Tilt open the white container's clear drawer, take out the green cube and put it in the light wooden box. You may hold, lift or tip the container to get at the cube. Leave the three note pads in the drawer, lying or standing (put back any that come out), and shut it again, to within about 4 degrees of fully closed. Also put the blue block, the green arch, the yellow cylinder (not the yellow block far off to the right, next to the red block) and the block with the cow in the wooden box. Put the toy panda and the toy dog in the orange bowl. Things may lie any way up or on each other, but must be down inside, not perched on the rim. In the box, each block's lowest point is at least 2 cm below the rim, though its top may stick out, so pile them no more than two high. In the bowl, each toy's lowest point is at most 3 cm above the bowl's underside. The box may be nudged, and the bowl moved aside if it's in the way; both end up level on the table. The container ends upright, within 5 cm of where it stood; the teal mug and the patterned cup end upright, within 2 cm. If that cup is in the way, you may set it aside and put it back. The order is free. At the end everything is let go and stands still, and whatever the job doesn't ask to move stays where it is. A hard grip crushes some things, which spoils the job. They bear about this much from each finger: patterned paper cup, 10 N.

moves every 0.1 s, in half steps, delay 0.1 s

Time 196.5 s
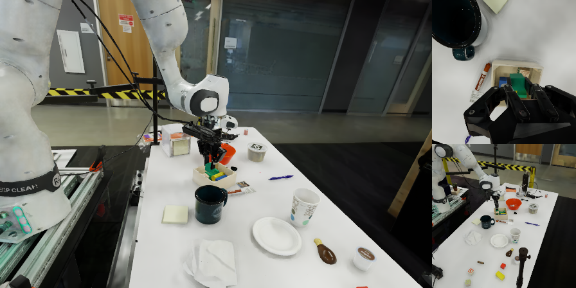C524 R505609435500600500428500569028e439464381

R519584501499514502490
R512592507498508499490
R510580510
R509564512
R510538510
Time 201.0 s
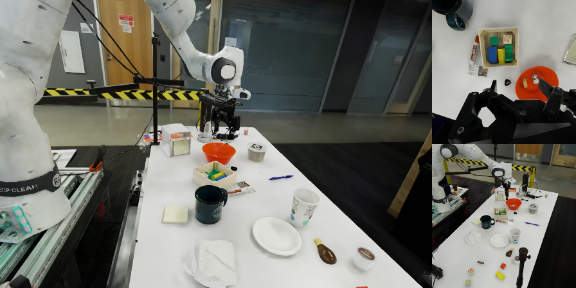C524 R515585462499600500435500576084e438466388

hold
hold
hold
hold
hold
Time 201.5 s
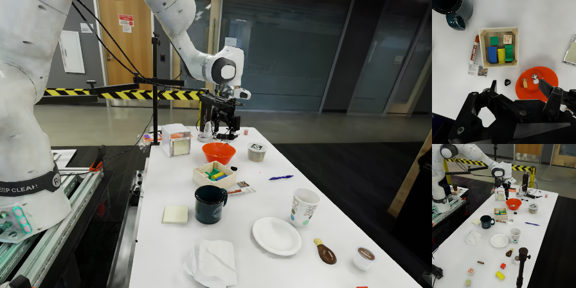C524 R515585462499600500434499575084e438466387

hold
hold
hold
hold
hold
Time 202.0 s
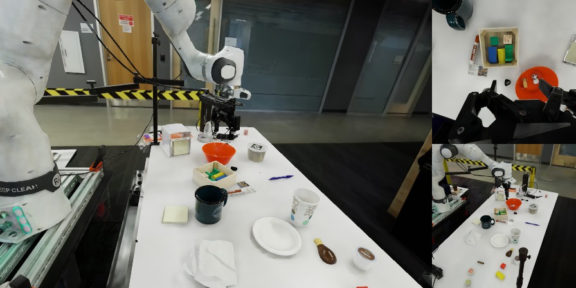C524 R515585462499600500434499575084e438466387

hold
hold
hold
hold
hold
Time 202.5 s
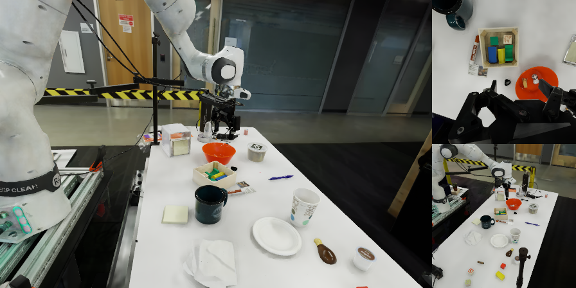C524 R515585462499600500434499575084e438466387

done
